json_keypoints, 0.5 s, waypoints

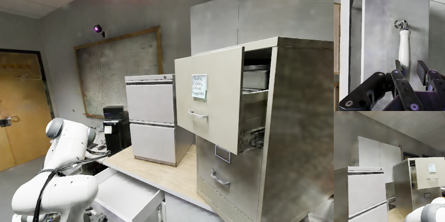R 214 272 -91, 87 -33 -37, -39 -1 -92, 30. Camera -179 -588 690, 80 55 -23, 55 -83 -5
{"arm": {"points": [109.3, 312.1, -46.7, 223.5, 272.6, -68.0, 203.6, 272.1, -114.2]}}

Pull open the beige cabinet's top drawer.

{"arm": {"points": [104.3, 309.2, -45.7, 219.7, 267.6, -60.4, 197.5, 267.5, -115.4]}}
